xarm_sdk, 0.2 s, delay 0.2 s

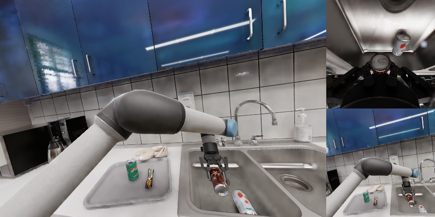R 536 -410 15, -66 0 -75, 0 -100 0, 54. Camera 47 -309 429, 97 22 -11, 20 -97 -14
arm.set_servo_cartesian([536.5, -409.8, 15.3, -179.6, 41.1, 0.3])
arm.set_gripper_position(540)

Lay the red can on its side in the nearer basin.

arm.set_servo_cartesian([530.9, -404.3, -82.4, -179.6, 41.3, 0.3])
arm.set_gripper_position(139)
